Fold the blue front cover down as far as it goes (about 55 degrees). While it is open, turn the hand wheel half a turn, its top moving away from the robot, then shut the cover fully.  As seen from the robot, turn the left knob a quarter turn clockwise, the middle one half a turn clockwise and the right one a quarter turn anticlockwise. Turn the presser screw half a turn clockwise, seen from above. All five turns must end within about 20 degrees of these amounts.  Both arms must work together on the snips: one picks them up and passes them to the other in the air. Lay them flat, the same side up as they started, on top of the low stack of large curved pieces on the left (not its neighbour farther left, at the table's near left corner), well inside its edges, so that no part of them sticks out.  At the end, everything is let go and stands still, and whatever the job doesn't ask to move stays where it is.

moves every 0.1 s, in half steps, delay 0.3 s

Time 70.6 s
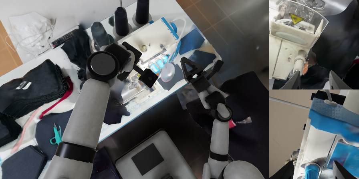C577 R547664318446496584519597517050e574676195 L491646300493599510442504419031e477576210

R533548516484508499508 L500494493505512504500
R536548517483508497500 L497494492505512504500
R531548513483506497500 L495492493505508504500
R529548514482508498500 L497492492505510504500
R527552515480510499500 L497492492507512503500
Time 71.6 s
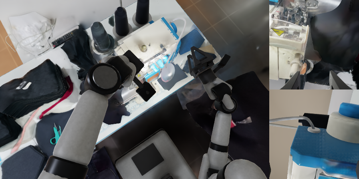C577 R557668327454502589515599505088e572675203 L491645296490598518428506431031e473571204

R517548510483506500500 L495494496504508502500
R511552517482506498500 L498494494505510504500
R511556519482506498500 L499494491505512504500
R509554520482506498500 L499492491505512504500
R511556519481506496500e487494521 L499494491505512504500
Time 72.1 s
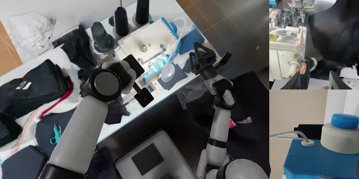C577 R561671332459505591510599499088e570674207 L490644294489597522422506437031e472569202

R509556520481506496500 L499494491505512504500
R506554520482506498500 L499494491507512503500
R507554510483504497500 L498494494504508502500
R503554508484502494500 L497494495504506502500
R495554511485500493500 L498494494504510502500
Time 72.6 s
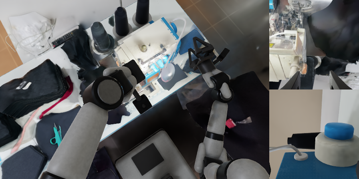C577 R561674339462509592508599494088e568673213 L491644291489596527417506445031e470567199

R493552515487500495500 L499494491504512502500
R490550517487500495500 L499494491504510502500
R491548516489500495500 L499494491505510504500
R491548516489500495500 L499494491505512504500
R491548516488500493500 L497492492505510504500
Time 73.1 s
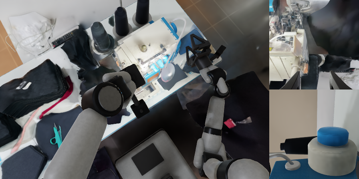C577 R559677344462512592507599490088e568672218 L490644289489595530413506451031e469565197

R492548513488500493500 L497492492504510502500
R490546514489498495500 L500494490505512504500
R493550515488500493500e490490521 L501496487506514505500
R493550515488500493500e487490521 L500496486506514505500
R486544515489498495500 L499494488508514504500
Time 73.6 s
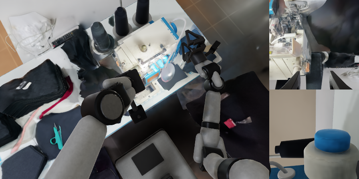C577 R555679350461513591507599489088e567669223 L490643287489593535409505458031e468563194

R486548512489498495500 L498494489508514504500
R495548503488500493500 L498494494507510503500
R502542496489500495500 L500500493509510503540
R507542493489500495500 L503506486515512507540
R508544490489500495500 L507514478515516507540
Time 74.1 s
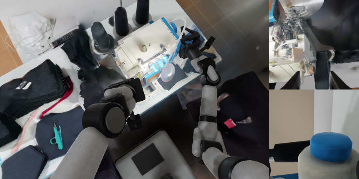C577 R551682355460514591508599488088e566667229 L491643283490591539405503470031e467561190

R508542490489502495500 L508508483513514505526
R507540488489502495500e489502495 L505506494512506504515
R507540488489500495500 L507512495512502504505
R500534490491500497500 L511520495512500504500
R504520495493500497500 L512524492512500504500
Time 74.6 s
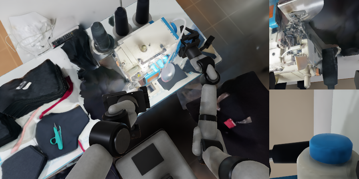C577 R551682356460515591509599488088e566666230 L492647279490587549402500480087e465559186

R504514495 L510520493512500504500
R502510496 L510522490509502503500
R502506499e484498501 L512524492511502502500
R499504498e482496502 L508514497508500502500
R496500501 L510516500507498503500
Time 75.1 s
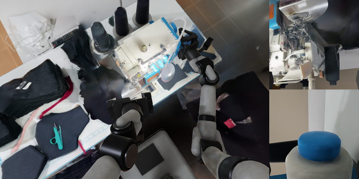C577 R551686355460518590510598485088e565666229 L495652277488581557402500481089e465560186

R497494502 L513516505508496502500
R498494501 L521524503508498502500
L522528500507498503500
L521524503508498502500
L522522504508498502500e496528522
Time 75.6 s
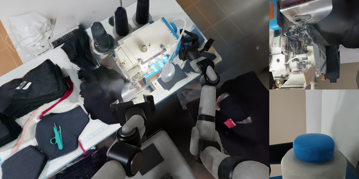C577 R552687355461520590511598483088e563666230 L497657277486577563402500479089e464563188

Re482496502 L521526503507496503500
Re481496504 L518522502506496501500
L522518507506498501500
L522512514506498501500
L525512519506496501500
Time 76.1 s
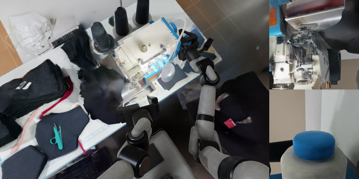C577 R552687354460520590511598483088e562666230 L501663277482572567403499475089e464569193

L524512520506496501500
L524512520504496502500
Re481494504 L524512520503496501500
Re481494504 L524512520504496499500
R496498501 L521510517504496499500
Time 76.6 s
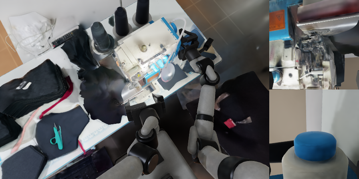C577 R551687355460520590511598483088e561665230 L506667280480570568404499472089e466574199

R498498501 L522508519503496501500
L523506523503494501500
L522506526503494501500
L526506524504496499500
Re481492504 L523508523503494501500
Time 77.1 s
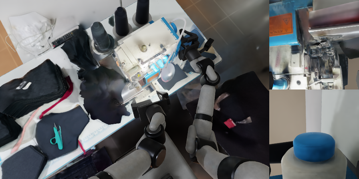C577 R552687354461520590511598483088e559665231 L511671283477569568405499469089e470579204

Re479492505 L523508523503494501500
L526506524502494499500
L525506522
L519508524502494499500
L514512524503492501500
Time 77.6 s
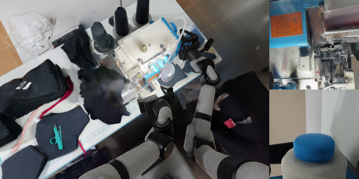C577 R552687355461520590511598483088e557664231 L516673288473568568407498464089e474584209

L517514525503490501500
Re481492504 L517514522502492499500
Re479490505 L515512521502492499500
L511512519502492499500
L511510519502492499500
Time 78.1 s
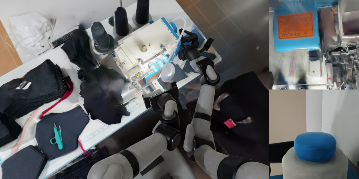C577 R552687355460520590511598483088e556663231 L519676294469567568409499459089e479589213

L511508517502494499500
L509506516
L509504513502496499500
Re482492505 L503506512500494500500
Re482490505 L503506512
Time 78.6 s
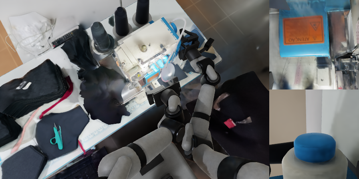C577 R552687355461520590511598483088e554662232 L522679298466566566411499454089e483594216

L501506512500494500500
L501506509
L503506508500496500500
L503506508
L501506509500496500500
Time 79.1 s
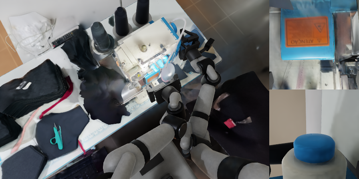C577 R553687355461520590511598483088e552661233 L522681301463566565413500451089e486597217

Re486492505 L500506507
Re483490504 L500506507500496500500
L500506507
L501508509500496500500
L501508509
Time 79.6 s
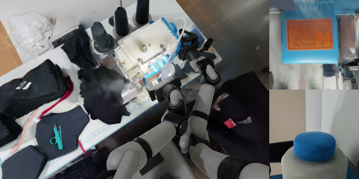C577 R552687355460520590511598483088e551661233 L522682302461566564415500448089e488599218

L502508506498496501500
L502506503
hold
Re489494502
Re491494501
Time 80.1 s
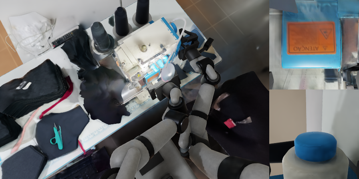C577 R552687355460520590511598483088e551660234 L522684304459566563416501445089e489602218

hold
hold
hold
hold
R495504511508500504495 L499502503
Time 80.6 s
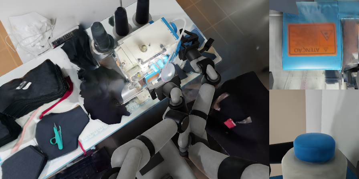C577 R552687355461520590511598483088e550659234 L522684304459567562417500445089e490602218

R489508520516500509495 L498504504
R493514524516500509495 L497506507
R504508517511502505500 L501504504
R504504519509502503500 L501504504
R496500527513500505500 L502506506
R493504529515500507500 L501508509
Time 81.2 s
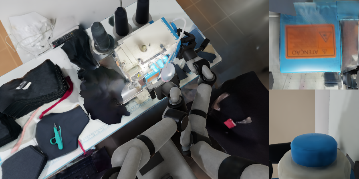C577 R550689357460510591505599491083e552659236 L521685305458567561417499444089e490603218

R501500523511502505500 L500508507
R500494524507500503500 L501508509
R496492529 L502512511
R496488527 L501510509e497520499
R499486527 L501512509e497522499
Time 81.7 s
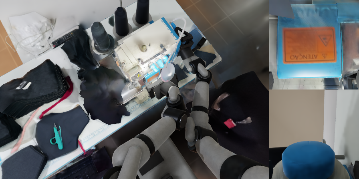C577 R548691362460500591500600500083e557657241 L521687306458567561417499444089e491605218

R498490528 L500516510
R500494517 L492518513
R503490508 L496516515
R504494502 L505512511
R504498502 L504510509
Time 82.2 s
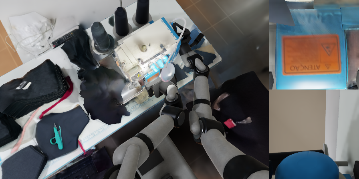C577 R546691368459499591499600500083e560651247 L519691308458567561417499444089e492608218

R504500502 L503506505502502499495
L504502502502502499495
R503496501 L506498501502502499495
R504496502 L507498503502502499495
L505498504502502499495
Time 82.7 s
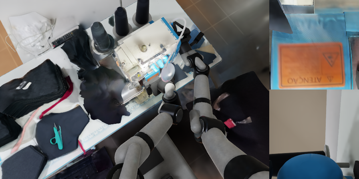C577 R545691369459499591499600501083e560650248 L518693310458567561417499444086e493611218

L504498502502502499495
L501498502502500499495
L501498502502500499495
L500500500500500500495
L498500501500500500495
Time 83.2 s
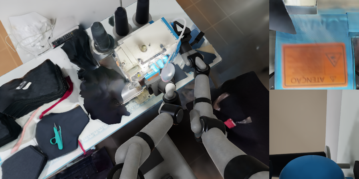C577 R546690369459499591500600501083e560650248 L519693310459567562417499445077e493611218

L500500500500500500495
L504498492508500504508
L510496483516500509500
L514498478518500512500
L513500477517498510500e498530494
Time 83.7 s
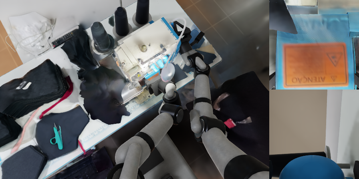C577 R546690369459499591500600501083e561650248 L520693310459566563416500445076e493612218

L515504475517498510500e499536491
L516506474517498510500
L509508482509496506500
L509508484506496505500
L510510483509498506500e499538488
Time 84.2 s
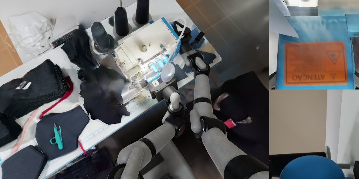C577 R546690369459499591500600501083e561650248 L522692306453550573416500446076e493617217

L510512483509498506500e494542487
L510514483508498504500
L509514484508498504500
L509516482508500504500
L509516484504500502500e497536485
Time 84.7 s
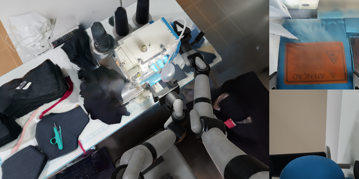C577 R546690369459499591500600501083e561650248 L524693303450539577416500445076e494624215

L510514486504498502500e494538485
L507516485502498503500
L507518485502498503500
L507516488504500502500
L507514488504500502500e501532484
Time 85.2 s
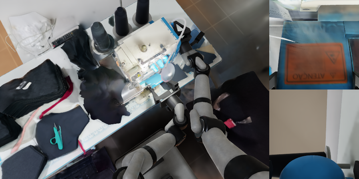C577 R546690369459499591500600501083e561650248 L525694301448531580416500445076e494630212

L508514490e497530485
L507516488498498501500
L507516488
L505516489498500501500
L503514491
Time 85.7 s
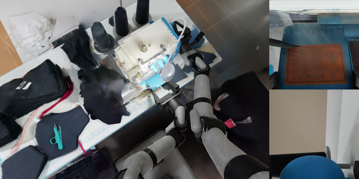C577 R546690369459499591500600501083e561650248 L526696299447525581416501445076e495635210

L504514492501500502500e502520489
L504514492e505520489
L505518489
L503514493
L504512495
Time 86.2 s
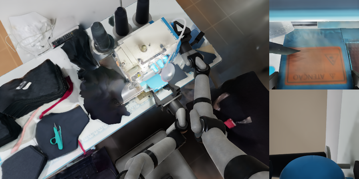C577 R546690369459499591500600501083e561650248 L527697298447523581416500445076e496638209

L504510495
L503510493
L503510493
L504510495
L504510495
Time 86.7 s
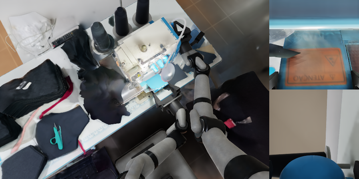C577 R546690369459499591500600501083e561650248 L527698298446523581417500445076e497639208

L503510493
L503510493
L504510495
L504510495
L504510495
L504510495
L503510493
R499500498500500500494 L503510493
R500500500500500500494 L504510495
R499502498500500500488 L503510493
R500502500500500500488 L504510495
R500502500500502500488 L504510495
R499502498500500500488 L504510495
R499500498500500500488 L503510493
R499502498499500498488 L503510493
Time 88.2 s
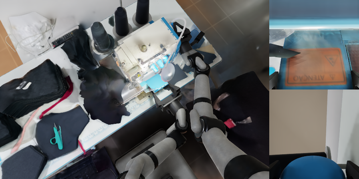C577 R546690369460499591500600501066e561650248 L527698298446523581417500445076e497639208

R497500499500500500494 L504510495
R497498499500500500494 L504510495
R498500501493500497494 L504510495
R497500499488500493504 L503510493
R493502497480498489500 L503510493
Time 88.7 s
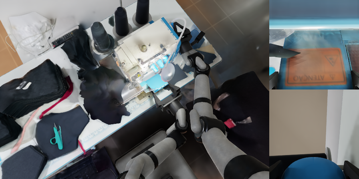C577 R546690369460499592500600501062e560650248 L527698298446523581417500445076e497639208

R493502497477498484500 L504510495
R493502497475498485500 L504510495
R492502498475498485500 L504510495
R493502497474498484500 L504510495
R493502497474498484500 L503510493
